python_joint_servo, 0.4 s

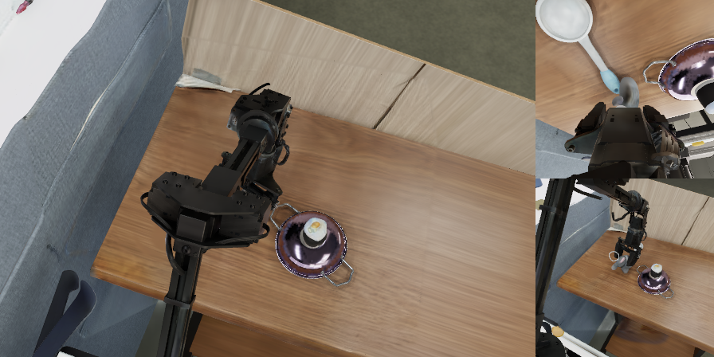R joints 2 44 -11 7 85 22, 341 34 42, -50 10 -86, -35 -93 10, 54. Camera 4 -121 894, 41 14 -90, 33 -94 0
arm.servo_j([0.043, 0.772, -0.199, 0.125, 1.482, 0.377])
arm.gripper.move(0.054)

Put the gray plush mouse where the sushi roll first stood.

arm.servo_j([0.048, 0.771, -0.183, 0.122, 1.472, 0.376])
arm.gripper.move(0.033)
